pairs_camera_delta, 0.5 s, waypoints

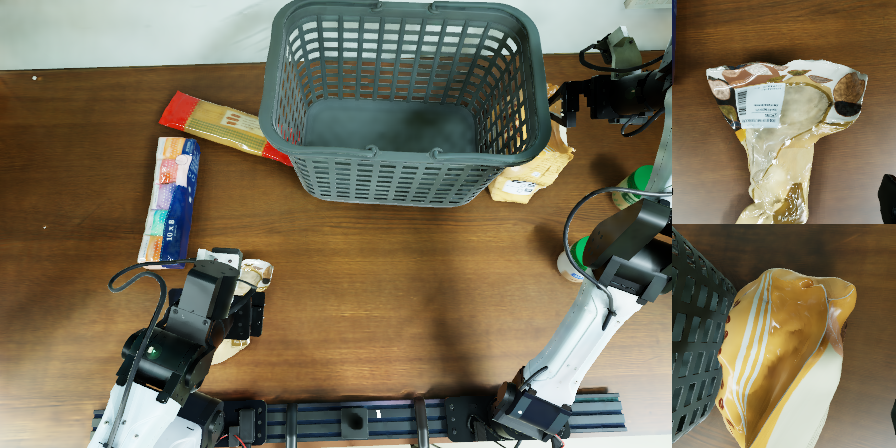R 413 -198 823, -32 -10 94, 95 -11 31, 119. L -180 122 781, 2 -15 99, 100 2 -2, 101. Camera 894, -1 -36 -93

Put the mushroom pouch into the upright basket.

R: position x=-17 y=+7 z=+67 rotation rx=-5.6 ry=-4.8 rz=+2.0 | L: position x=+3 y=+27 z=+68 rotation rx=-0.3 ry=+0.0 rz=-0.7 grip=-1
